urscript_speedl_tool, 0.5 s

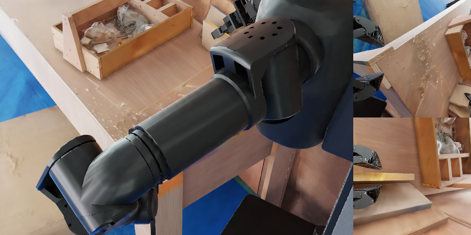R 151 947 1382, -37 77 52, 82 0 58, 32. L -83 945 763, -1 65 76, 100 0 2, 55. Camera 1037, 0 70 71, 100 0 0

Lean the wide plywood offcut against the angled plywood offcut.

speedl(in_tool([0.039, 0.000, -0.051, 0.00, 0.08, 0.00]), a=5) # right
rq_move(162) # right
speedl(in_tool([0.000, 0.000, 0.000, 0.00, 0.00, 0.00]), a=5) # left
rq_move(102) # left
